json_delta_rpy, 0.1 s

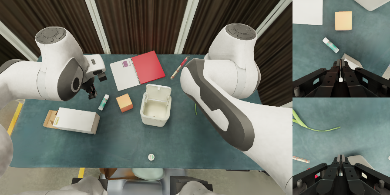R 425 -224 257, -2 2 -100, -96 29 2, 1. L 410 217 253, 0 1 -100, -90 -44 -1, 2. Camera 137 -22 863, 39 2 -92, 4 -100 0

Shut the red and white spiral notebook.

{"right": {"position": {"x": 6.5, "y": 2.1, "z": -3.2}, "rotation": {"roll": 0.0, "pitch": 0.1, "yaw": -0.9}, "grip": 0.00}, "left": {"position": {"x": 4.1, "y": -2.3, "z": -3.0}, "rotation": {"roll": 0.1, "pitch": 0.1, "yaw": 1.2}, "grip": 0.00}}
